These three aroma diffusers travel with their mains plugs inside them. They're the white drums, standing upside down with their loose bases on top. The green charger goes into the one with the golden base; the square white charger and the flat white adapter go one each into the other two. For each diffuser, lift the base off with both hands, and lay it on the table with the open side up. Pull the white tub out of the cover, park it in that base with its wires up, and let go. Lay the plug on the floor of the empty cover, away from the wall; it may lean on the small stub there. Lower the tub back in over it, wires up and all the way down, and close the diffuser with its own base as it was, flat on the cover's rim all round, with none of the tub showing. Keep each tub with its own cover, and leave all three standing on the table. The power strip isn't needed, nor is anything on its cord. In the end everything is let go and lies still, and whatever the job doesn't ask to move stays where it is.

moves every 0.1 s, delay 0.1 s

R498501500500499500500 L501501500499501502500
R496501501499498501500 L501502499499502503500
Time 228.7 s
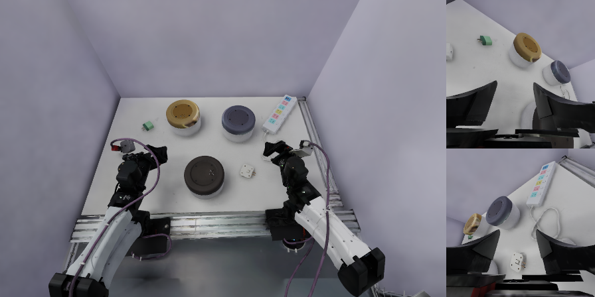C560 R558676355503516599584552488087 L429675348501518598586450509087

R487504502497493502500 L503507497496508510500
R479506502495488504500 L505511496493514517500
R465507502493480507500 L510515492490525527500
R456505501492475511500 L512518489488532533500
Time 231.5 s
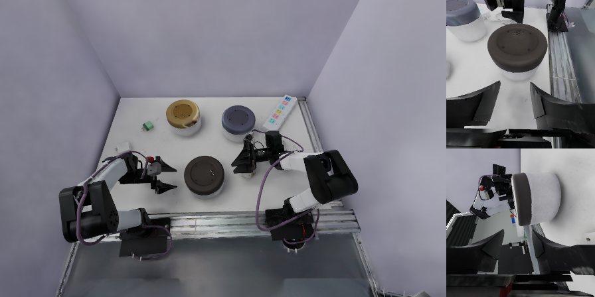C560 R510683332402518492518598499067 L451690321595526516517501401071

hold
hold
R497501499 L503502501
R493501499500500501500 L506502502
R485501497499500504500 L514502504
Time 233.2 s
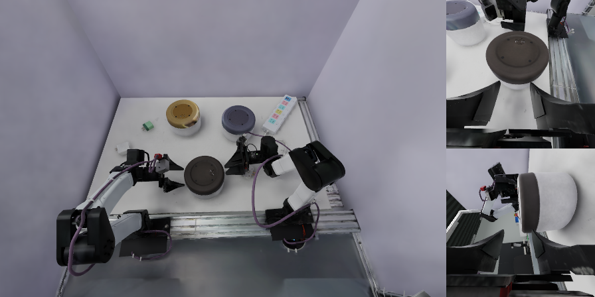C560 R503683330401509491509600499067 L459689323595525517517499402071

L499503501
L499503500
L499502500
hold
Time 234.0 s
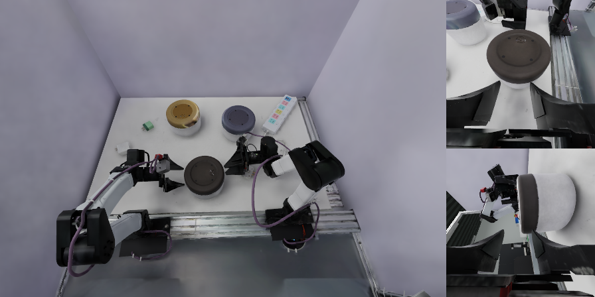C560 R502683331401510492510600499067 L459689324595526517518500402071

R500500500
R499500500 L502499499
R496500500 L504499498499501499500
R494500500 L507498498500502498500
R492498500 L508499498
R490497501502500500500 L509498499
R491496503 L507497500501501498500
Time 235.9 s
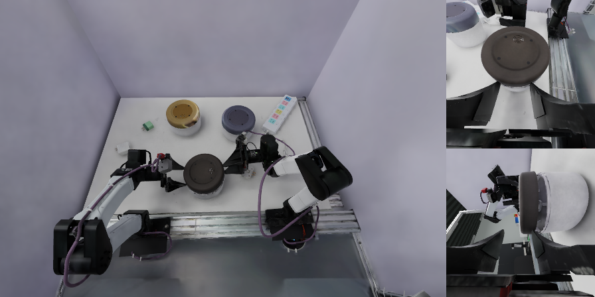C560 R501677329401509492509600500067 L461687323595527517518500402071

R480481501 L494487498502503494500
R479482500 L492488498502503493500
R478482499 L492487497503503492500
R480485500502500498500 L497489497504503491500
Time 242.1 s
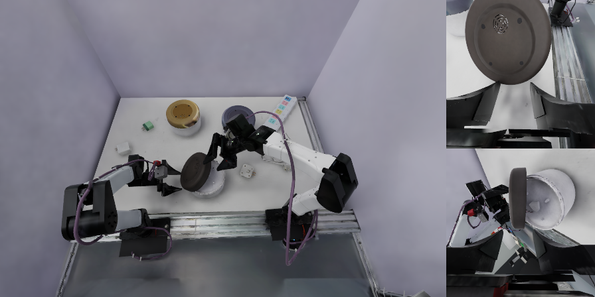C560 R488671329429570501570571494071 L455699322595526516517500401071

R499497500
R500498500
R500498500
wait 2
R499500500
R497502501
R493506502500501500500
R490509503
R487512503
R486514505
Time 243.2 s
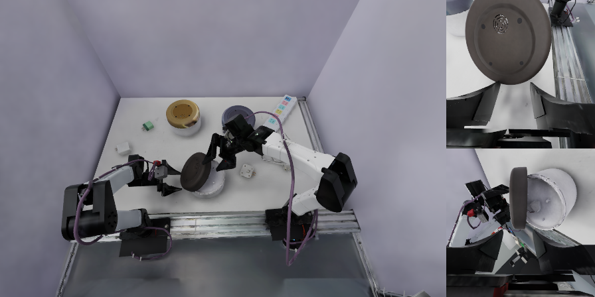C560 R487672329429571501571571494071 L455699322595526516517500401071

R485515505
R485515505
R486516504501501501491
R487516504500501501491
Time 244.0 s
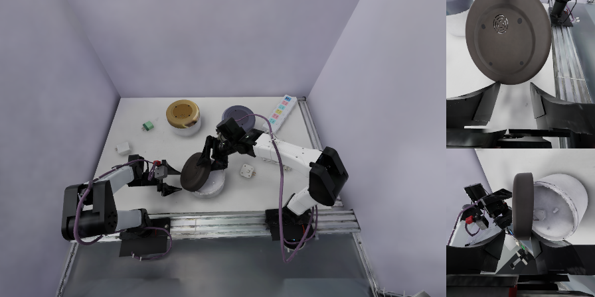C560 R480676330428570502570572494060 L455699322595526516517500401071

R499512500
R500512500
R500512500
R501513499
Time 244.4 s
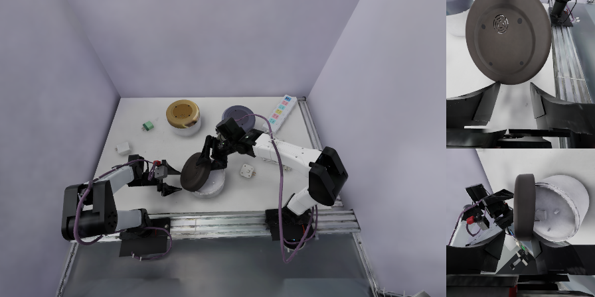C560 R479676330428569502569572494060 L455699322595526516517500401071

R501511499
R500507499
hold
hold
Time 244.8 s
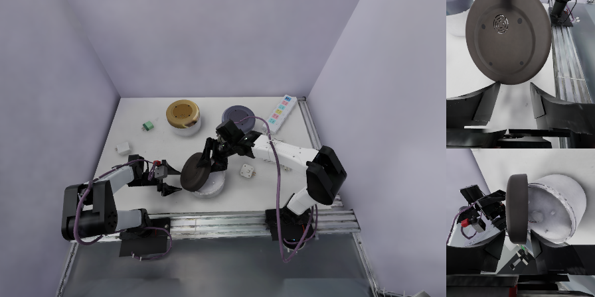C560 R480679330429570502570571493060 L455699322595526516517500401071

hold
hold
hold
R501500500500500499460
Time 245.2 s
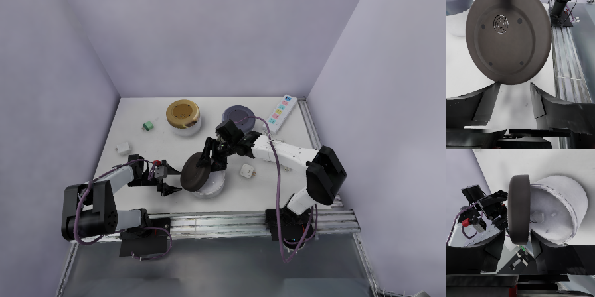C560 R479679330429570502570571493060 L455699322595526516517500401071

R501500500500501499460
R501500500500500499460
R501500500500500500466
R501500499500500500466
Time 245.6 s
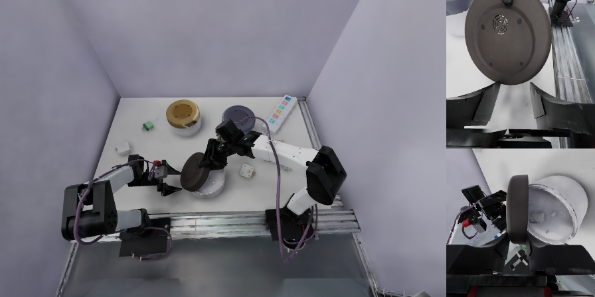C560 R479679330429570502570571493035 L455699322595526516517500401071

R501500500500500500466
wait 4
R501496500 L499496500
R500493500 L499492500
R499481499 L497481499
R498470499 L495473497
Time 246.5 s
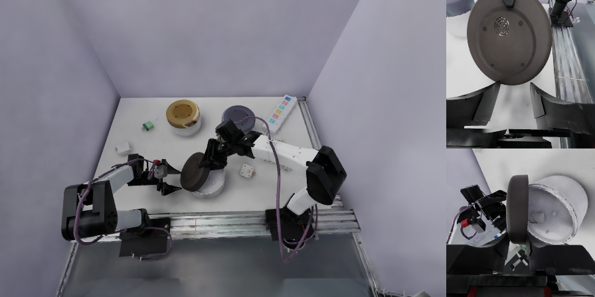C560 R479679330429570502570571493035 L455697323595526516516501401071

R497459499 L494466495
R495452499 L494464492497500499500
R495451498 L493466488495500500500
R496452496 L492467486494500501500
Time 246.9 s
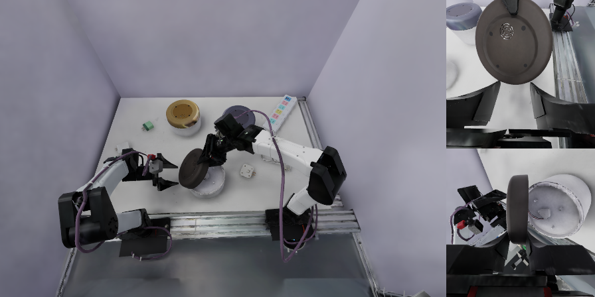C560 R478670331429570503570571493035 L452687325595526518517505402071

R498455496 L486475485493498505500
R499457497500500499490 L480483483493498510500
R493469501505498499490 L475494483492495514500
R487480505510496498490 L473500484492494516500
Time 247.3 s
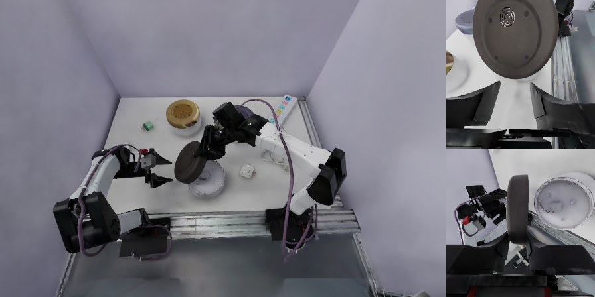C560 R477656331428569505569572495035 L447678325593529522522505403071

R475493512522492497490 L467504486491488519500
R465500520532488496490 L460505488490482523500
R455504528543485494490 L450505490488473525500
R448504536551484494490 L443504491487467527500
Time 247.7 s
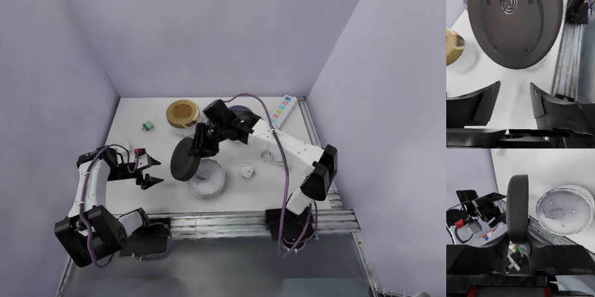C560 R470656332431571510572568512035 L437676323583545535534509406071

R446507541555483491490 L438503492486460526500
R448510543557483488490 L435501492487456525500
R452513543557483483490 L434497491489453522500
R457515542556484480490 L434492490492452520500
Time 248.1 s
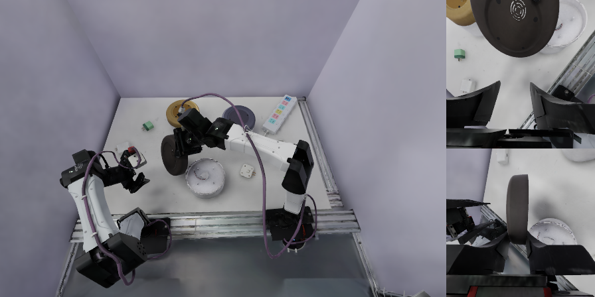C560 R455665338436571528572545553035 L422674321552564556563515424071

R463516538554484476490 L436488490495451518500
R467516536552484473490 L438485489498452517500
R472514531550484470490 L441483487501452515500
R474512528549484468490 L441479486504453515500
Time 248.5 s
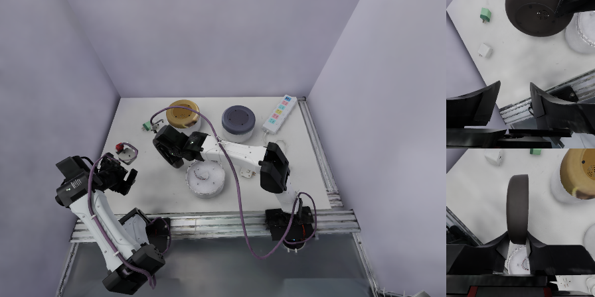C560 R444678344446569547563496578035 L407670317514571569586526457071

R478510522547485466490 L443477485507454514500
R479507517545485465490 L445475485508455514500
R481503511544485464490 L447474484510456514500
R483503507542486461490 L448474483511457514500
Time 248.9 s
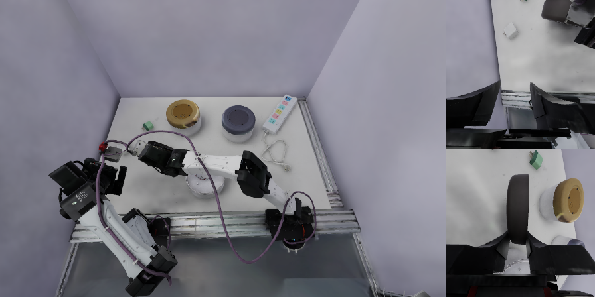C560 R437687346456563565536447576035 L395665312478567571593537494071

R485500503539488462490 L450476482511460513500
R485496500537489464490 L453479482511462512500
R490492498530492471490 L460485485509468510500
R492488499525495478490 L466488488508474509500
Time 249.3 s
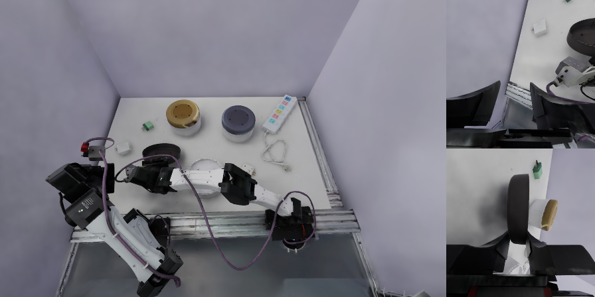C560 R432695344465553577498417556035 L386659307450558565586544527071

R495490503518498488490 L473490492506481508500
R496495506513501495490 L478491494505485507500
R498502507509502499490 L483493497503489506500
R500512506507503501490 L485494498503492505500
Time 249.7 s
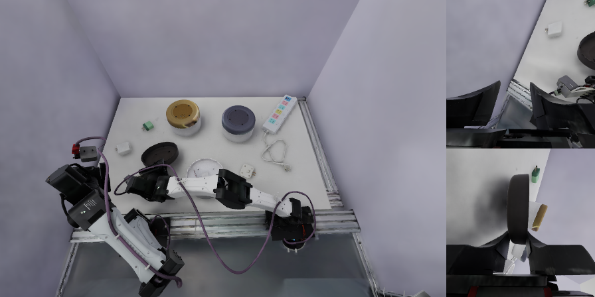C560 R430696343467547582481412543035 L382658304440554559580545540071

R501515504505503500490 L486495498502493505500
R501513504504503501490 L487495499502494504500
R500506503504502501490 L489495499502495504500
R501504503503502501490 L491495500502496503500
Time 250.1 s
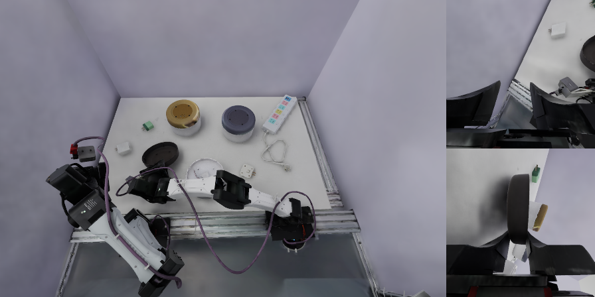C560 R430699343468544584482410540035 L380657304437552558578546543071

R501504503 L494497500501497502500
R502503502 L497498500
R502503502
R502503502
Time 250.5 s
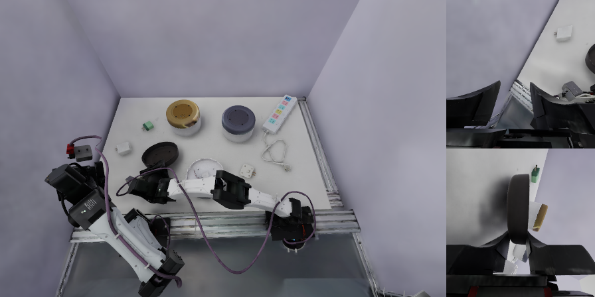C560 R429699343468543584483410539035 L378656304433549556574548547071

R502503502 L501501501
R502502502 L501501501
R502502501 L501501501
hold
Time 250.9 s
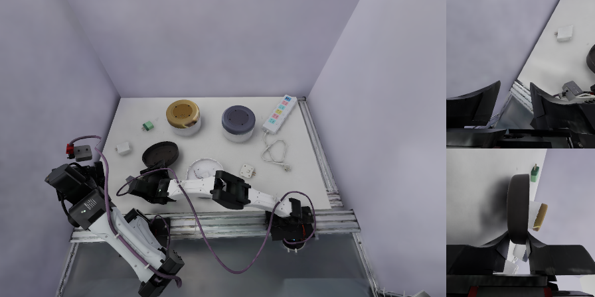C560 R429700344468542585484409538035 L378656304433549556574548547071

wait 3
R500501500499500499490
R499501501
R498501501497500499490
R497500502496499498490
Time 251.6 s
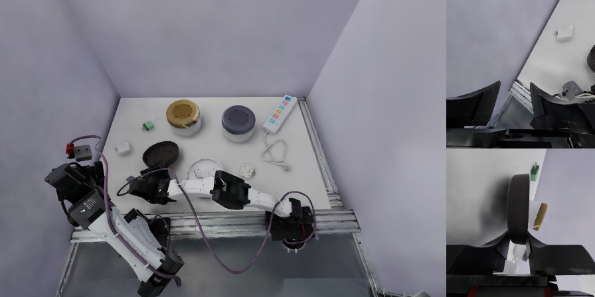C560 R430700344469541586484409538035 L378656304433550555574548547071

R496501502494499498514
R496501502493499498514
R495502500492499499533
R495501500492499499522
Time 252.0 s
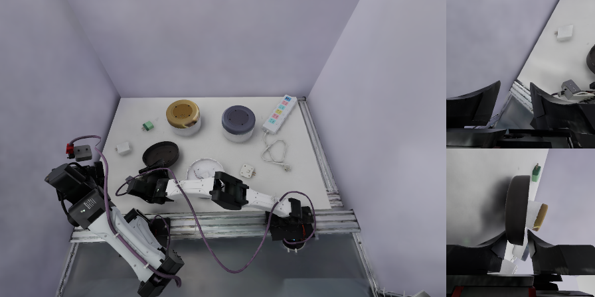C560 R429701344470543585481410539050 L378656304433550555574548547071

R497502500493499500524
R498504499494499501510
R500508497495499502509
R500512495495499503500
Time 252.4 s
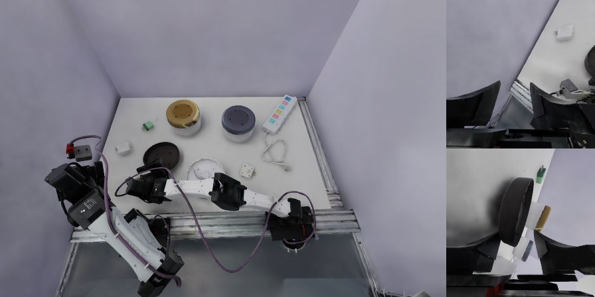C560 R428702343471547584478412542077 L378656304433550555575548547071

R502512490496499502500
R500506487496499504500
R500499484496500506500
R502500480495499505500
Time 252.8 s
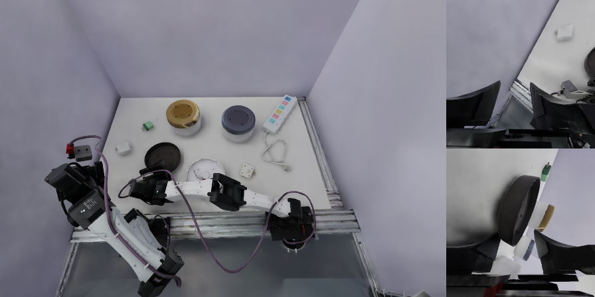C560 R430706343473546584477412541078 L378656304433550555575547547071

R504495473494498504500
R505491467494497503500
R505484464494497503500
R502484471494497503500
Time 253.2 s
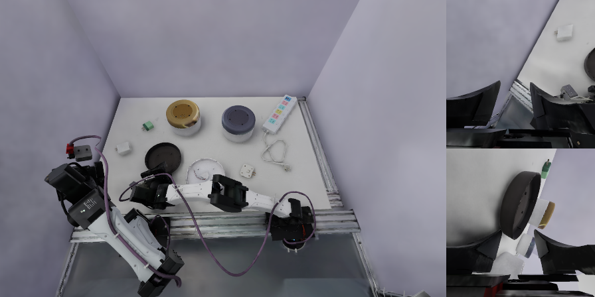C560 R433706338473546585479411541078 L378656304433550555575547547071

R501484481494498503500
R500484490494499504500
R500484495495499504500
R500484496495499504500
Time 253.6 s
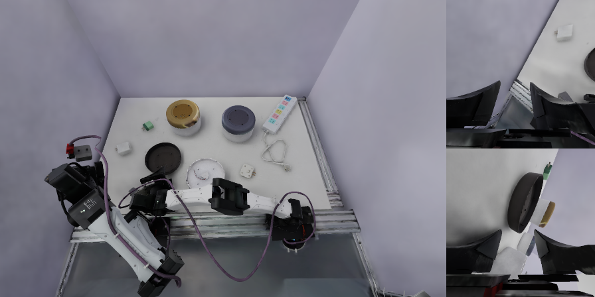C560 R433706333473547584478412542078 L378656304433550555575547547071

R499484496495499503500
R499484496496499503500
R497484498498499504500
R496485500499500504500
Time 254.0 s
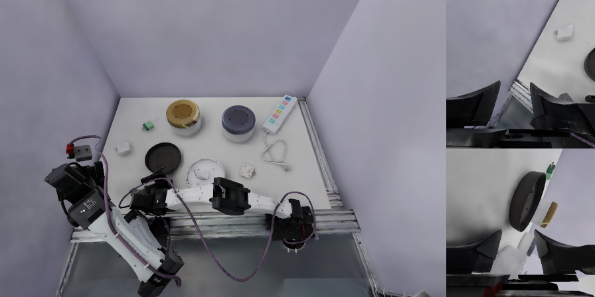C560 R434706332472550582477414545078 L378656304433550555575547547071

R496489500500500504500
R497495501
R498499501
R498499501
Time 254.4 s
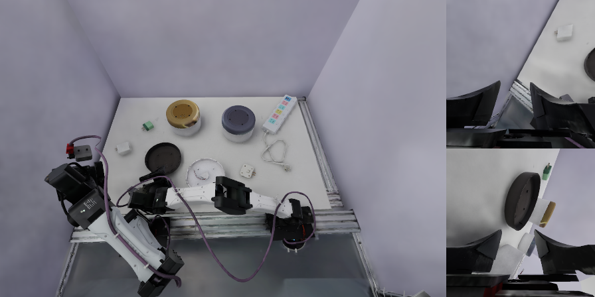C560 R433702332471550581479414546078 L378656304433550555575547547071

R498499501
R498499501
R498499501
R498500501
R498499501
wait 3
R501502501
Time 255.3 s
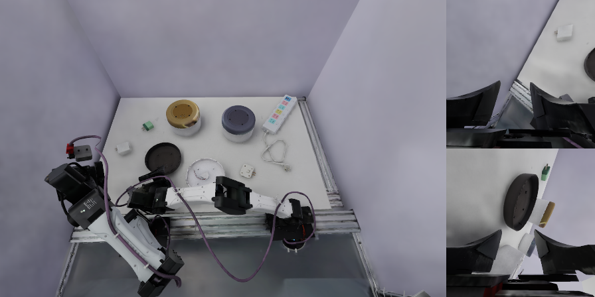C560 R433702332470550581481413546078 L378656304433550555575547547071

R501502501
R501502500
R501502500
R501502501
R501502501
R501502500
R501502500
R501502500
R501502500
R501502500
R501502500
R501502500
R501502500
R501502500
R501502500
R503497503500501500500
R504491507500502501500
R510475516501504504494
R514458522501505507494 L501500500
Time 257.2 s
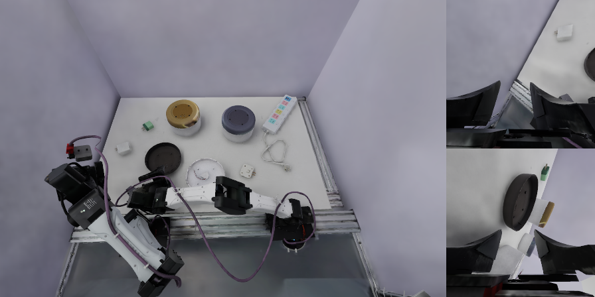C560 R433702332470549582481413546078 L378656304433550555575547547071

R520443529500506510493 L506501505500504499500
R525430534499507513500 L511502509501507498500
R533425537497508516500 L526505520501515494500
R540429537494508517500 L539508528501521491500
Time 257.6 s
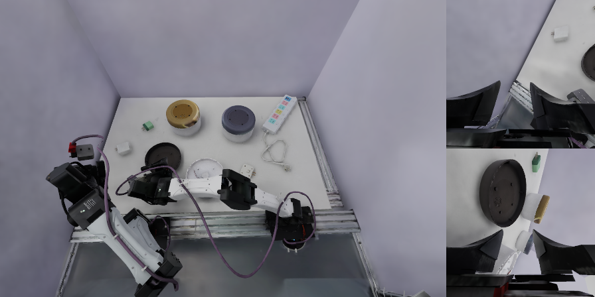C560 R437689340472547584489412546071 L379656306436550559577547543071

R553442537491508516500 L557512536500530486495
R561453538488508516500 L566516537498533483495
R569464535486508515500 L573520534494534481494
R572469531486508516500 L579523532491535481500
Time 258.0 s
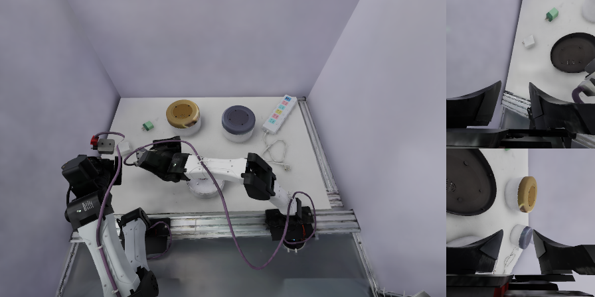C560 R453670354475547585508414550071 L396658318465554576591540514067

R575476525486508516500 L585524527489535481500
R576481519486507516500 L589522521487534483500
R577485515487507517500 L592522514486531485500
R578488513487508517500 L595520511487530486500
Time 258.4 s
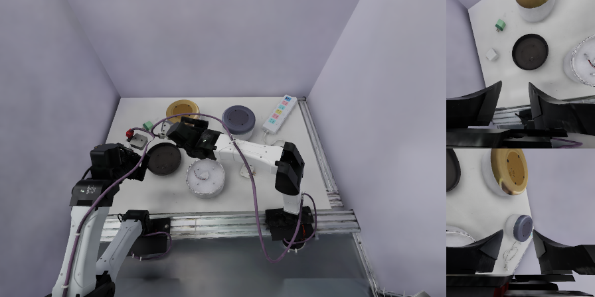C560 R478659366479552583526421556071 L422665327507566574592525469065

R578489511489509519500 L596519506488527488494
R577490509491510520500 L595516503489523489494
R575493507493511521500 L594515500491519490494
R571493507495511522500 L594514498492517491500
